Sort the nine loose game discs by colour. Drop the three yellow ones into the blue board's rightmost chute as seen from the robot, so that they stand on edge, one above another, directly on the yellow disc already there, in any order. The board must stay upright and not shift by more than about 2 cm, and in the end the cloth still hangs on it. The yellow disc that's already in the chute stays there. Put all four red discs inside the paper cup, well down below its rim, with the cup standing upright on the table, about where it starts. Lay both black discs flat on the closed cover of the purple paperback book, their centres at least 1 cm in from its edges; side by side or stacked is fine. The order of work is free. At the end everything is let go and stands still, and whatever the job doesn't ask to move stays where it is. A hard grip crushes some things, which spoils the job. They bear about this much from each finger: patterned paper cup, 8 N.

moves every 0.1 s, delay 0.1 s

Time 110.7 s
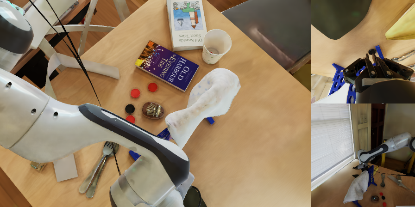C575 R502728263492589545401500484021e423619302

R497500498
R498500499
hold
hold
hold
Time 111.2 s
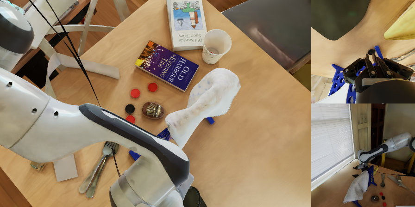C575 R502728262492589545401499484021e423619302

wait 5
R501503503
R501506504
R501509505
R501510504
R501510503
R502509502
R502508500
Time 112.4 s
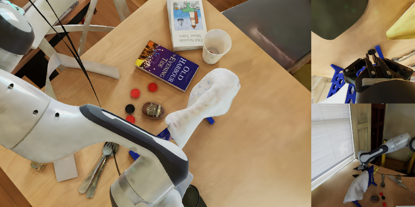C575 R501730264492588546401499484021e423619302

R503508499
R503508498
R503508498
R503508498
R503508497
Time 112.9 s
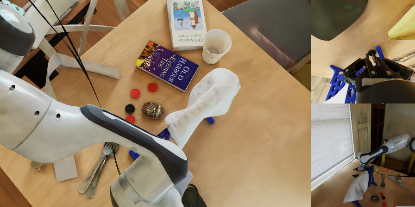C575 R501732265492588546401499484021e423620302

R503507497
R503507497
R503507497
R503507497
R508507497
R513507497
R517507496
R521507496
R522507497
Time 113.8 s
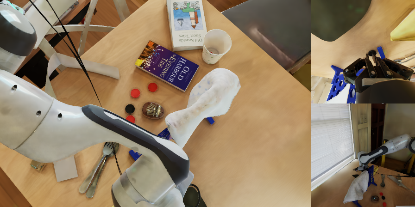C575 R504732264493589546401500484021e424622303

R521507498
R515507498
R510507498
R506499497
R504490496
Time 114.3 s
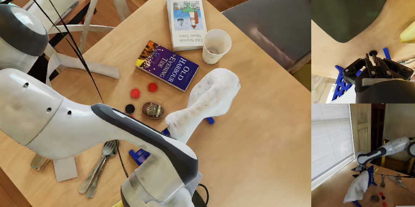C575 R508732264493589546401501484021e427626304

R501489496499500502529
R497490496499500502529
R493491497499499502526
R490491497499499502517
R487490497499498502507
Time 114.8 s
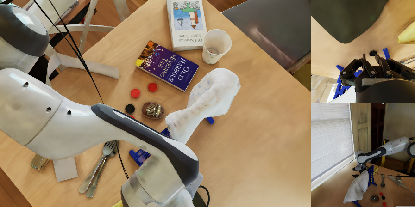C575 R508731263494589545401501484051e427627304

R487490497499498502500
R488490498499498502500
R491491499498498502500
R493492500498498502500
R494492501498497502500
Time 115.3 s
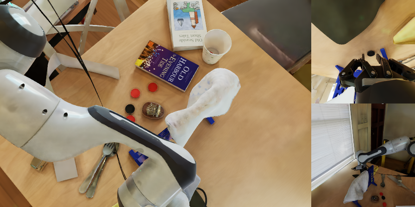C575 R507731262494589545401501485050e426625304

R494493500498498502500
R494493499498498501500
R494495498
R495498498
R497500498
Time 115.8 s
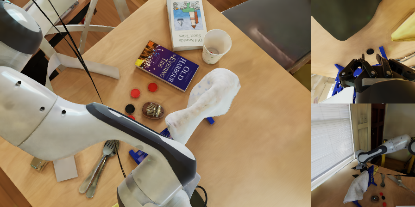C575 R506728262493589544401500483050e426622304

R499502499
R501503499
R501502499
R501501499
R502501499
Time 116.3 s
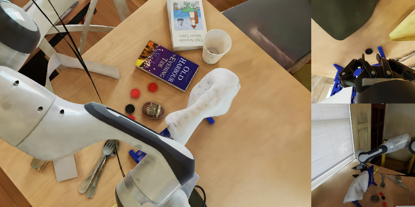C575 R505728262492590544402500482050e425621303

R502501499
R502501499
R502501499
R502501499
R502501499
R502501499
R502501499
R502501500
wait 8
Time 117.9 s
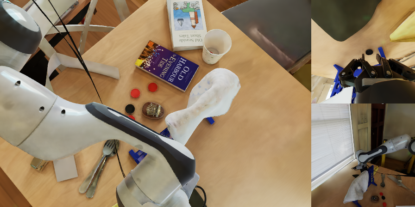C575 R505729262492590543402500483050e426622304

hold
R501503502
R501506502
R501507503
R501508503
R501508503
R501506502
R501505501
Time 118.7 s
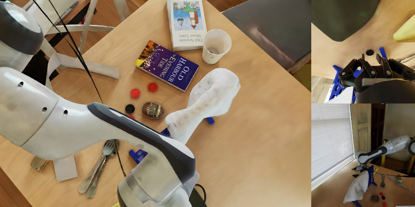C575 R505731263492589544402499482050e426623304

R501504501
R500504501
R500504501
R500504502
R500503502
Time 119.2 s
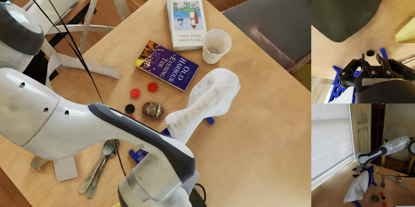C575 R505732264492589544402500482050e426624304

R499502501
R499502501
R499501501
R499501501
R498501502
R498500501
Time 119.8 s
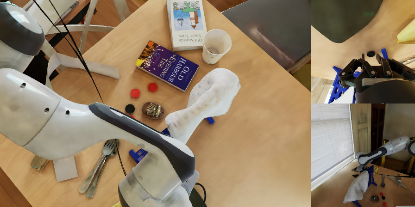C575 R506733264492590544402500482050e426624304

R498499501
R498497500
R498497500
R498496499
R498497500
R498497500
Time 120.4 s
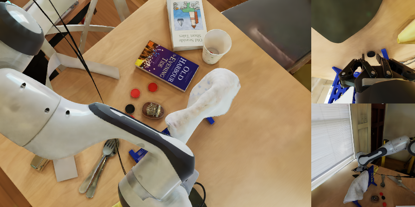C575 R506733264492590544402500482050e426624304

hold
hold
hold
hold
hold
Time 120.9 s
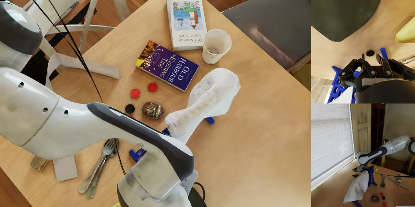C575 R505733264492590544402500482050e426623304

hold
R501501499
R500501498
R500501498
R500501498
R501501498500500501460
R501501499500500501460
R501501499500500500460
R501501499500500500464
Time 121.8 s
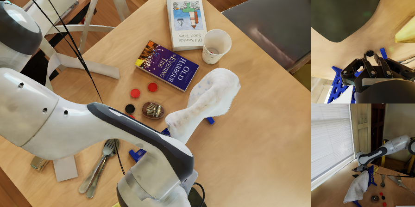C575 R505733264492590544402500483030e426623303

R501501499500500500470
R501501499500500500470
R501501499500500500470
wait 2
R501502500
R500502501
R503491493501503501490
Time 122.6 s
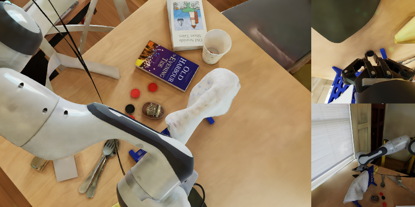C575 R505733263492590543401500483030e426623303

R506480485501505501490
R498463474500510500490
R490451466500514499490
R474445466501517499490
R460439470503519499490
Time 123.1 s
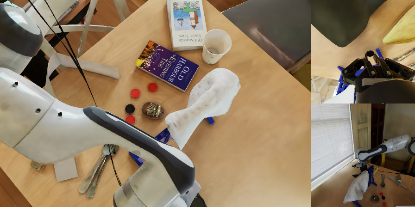C575 R505725255495591542400498492030e424622303

R452447488503518499490
R449456507504517499490
R450465523503517499490
R463476528502512500490
R464484539501511500490
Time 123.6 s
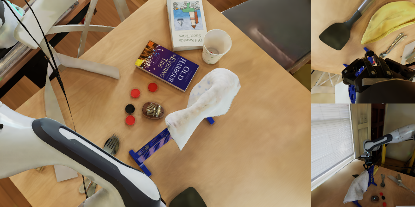C575 R489709246506590544401499514030e411604300

R465490546501511500490
R463493552501512499490
R467492545501510499490
R465492546500510499490
R464492548500511499490
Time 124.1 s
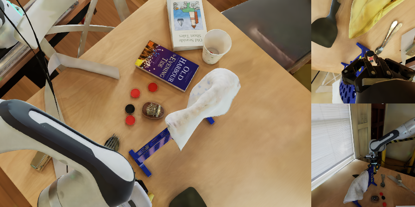C575 R481708256510589544403499524030e403590303

R463494552499512499490
R467494545499510500490
R471495548499510500490
R475495552499510500490
R477497558499511500490
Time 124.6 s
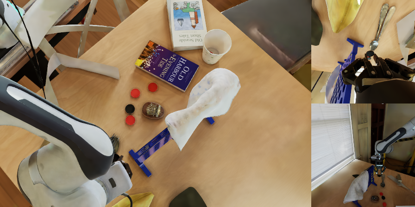C575 R473709269515589543406499535030e397578310

R479497548499509500490
R485497548498508500490
R492498549498507500490
R498499553498507500490
R496499544498506501490
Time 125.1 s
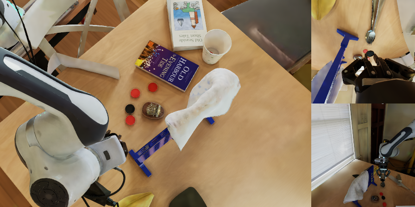C575 R472710283518589542409499541030e396572316

R500500542498505501490
R505500542498505501490
R511501545498504501490
R507501538498504501490
R507501538498503501490
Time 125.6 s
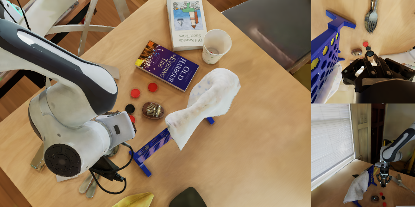C575 R478711298520588542410499543030e398570319

R508502539497504501490
R510502542497504501490
R506502535498504501490
R507502537498503501490
R508503538498503501490
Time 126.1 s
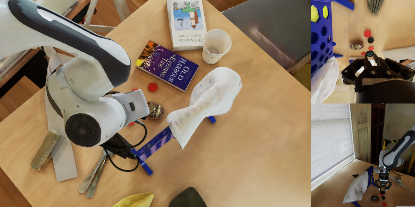C575 R486713310520589542411499545030e402569322

R512504542498503500490
R508504536498503500490
R509505537498503500490
R509507537499504501490
R512508540499504500490
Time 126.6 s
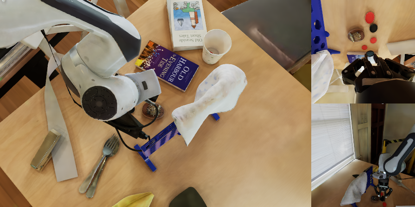C575 R494713324520589540411499545030e407569325

R508507533499504500490
R510508534499504500490
R510508535499504500490
R513508539499504500490
R508507530499504500490
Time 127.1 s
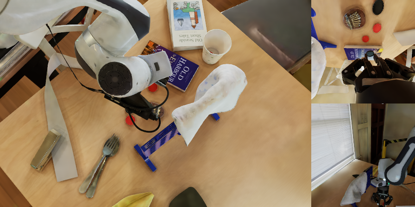C575 R500715336521589540412499547030e412571326

R509509529499504500490e511506501
R510511528499504500490
R508517523500503500490
R505522518
R501524509
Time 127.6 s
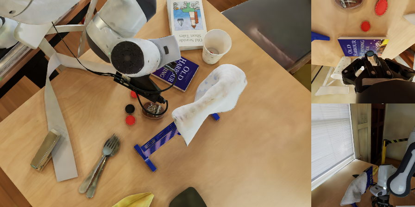C575 R506718348521589540413499549030e417574327

R498525501
R496519496
R495512495
R495507496
R495503496
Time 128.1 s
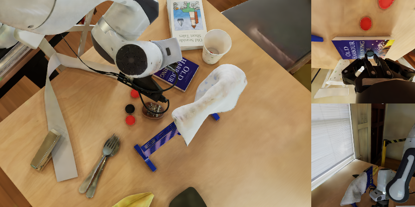C575 R507725350522589541413498549030e421579324

R494502497497501500514
R493502497497501500511
R492502498497500500511
R492502499498500501505
R493501500
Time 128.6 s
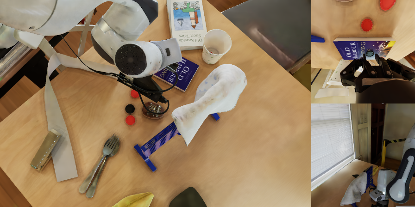C575 R507725349522589540413500550041e422579324

R495499500
R497498499
R499497499
R499497499
R499497499
R499497500
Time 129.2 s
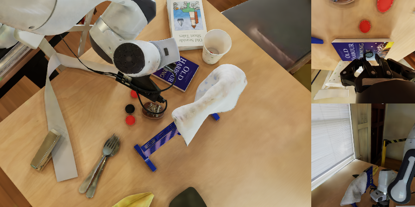C575 R506726349522590539413499550041e421579325

R499486500
R499475500
R493472488498500502500
R486472477496500503500
R482477474496500504500
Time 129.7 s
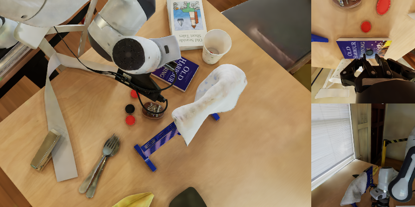C575 R506720346522591536414501550041e419575328

R477488467495500505500
R474497463495500506500
R474503461494500506500
R474506460494500507500
R476506461493500507500
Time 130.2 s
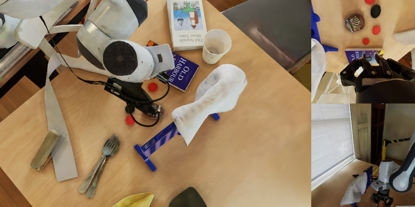C575 R498718330517595526414501551041e415569332

R477505463493499507500
R478505463493499506509
R478505462494499506509
R477506462494500506506
R477508461494500507500
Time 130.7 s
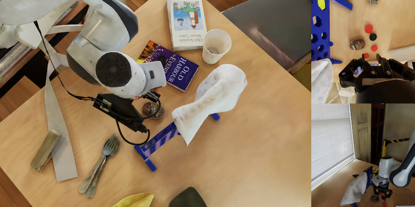C575 R491719316511598516414502551050e414568333

R479509463494500507500
R482509467494500507500
R487509474496500506500
R492513482497499505500e507509492
R495517488497499504500
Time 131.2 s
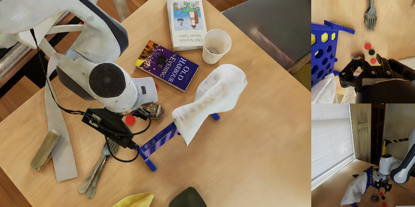C575 R483721302505600506415501552050e415568334

R497520492498499504500
R499522494499500503500
R502523495499500503500
R504523494
R504523493499500502500
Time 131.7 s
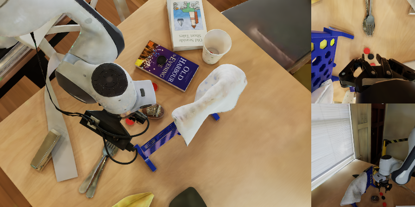C575 R480723300501600502414500552050e416569334

R504523493
R504522494499500501500
R504520495
R505517497
R505515498
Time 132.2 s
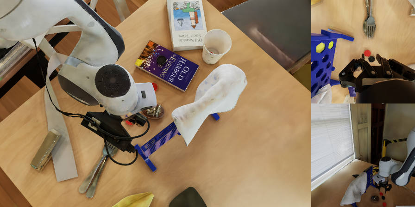C575 R479726298499600500415500552050e419571333

R505514497
R505514497
R504513498
R503510498
R502506499
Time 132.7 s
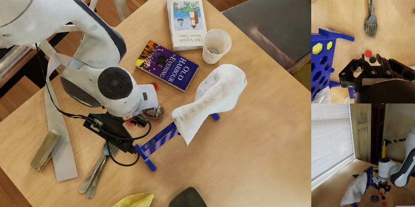C575 R480729298499600500415499552050e420573332

hold
R500498499
R499496500
R498496500
R498497501
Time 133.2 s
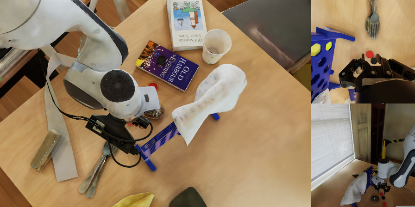C575 R481730297499600500415499552050e422574331

R498497501
R498497501
R498497501
R498497501
R498497501
R497497502
R497498502
R497499502
R498500502
hold
